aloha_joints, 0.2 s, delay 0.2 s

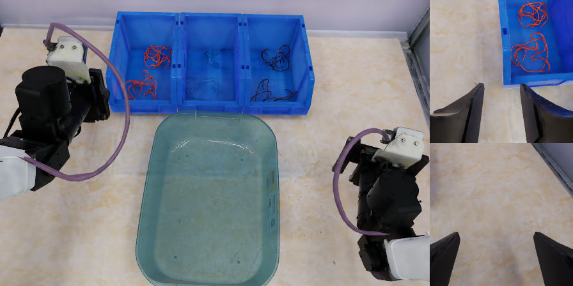R joints 6 86 8 69 24 2, 339 -333 91, 94 -30 -15, -30 -95 4, 86. L joints -12 89 44 25 -8 -4, 443 228 138, 93 -7 -35, -7 -100 3, 41. Camera -3 4 725, 49 -3 -87, 0 -100 3
[-0.209, 1.561, 0.764, 0.444, -0.132, -0.075, 0.47, 0.112, 1.496, 0.142, 1.208, 0.428, 0.027, 1.00]

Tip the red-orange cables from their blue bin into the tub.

[-0.236, 1.604, 0.842, 0.397, -0.178, -0.104, 0.47, 0.112, 1.496, 0.142, 1.208, 0.428, 0.027, 1.00]
